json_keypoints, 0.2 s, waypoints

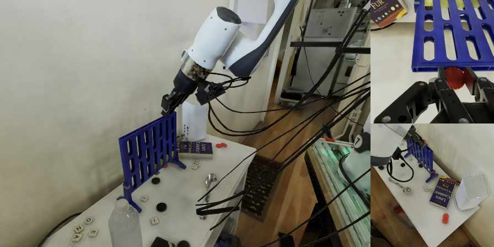R 601 13 266, 54 -11 -83, 20 98 0, 31. Camera 326 569 503, 32 -85 -42, -93 -36 1
{"arm": {"points": [535.6, 26.1, 365.9, 595.7, -12.2, 266.0, 605.9, 38.0, 266.0]}}

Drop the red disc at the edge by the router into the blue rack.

{"arm": {"points": [534.8, 27.9, 365.9, 593.3, -19.1, 266.0, 606.9, 48.7, 266.0]}}
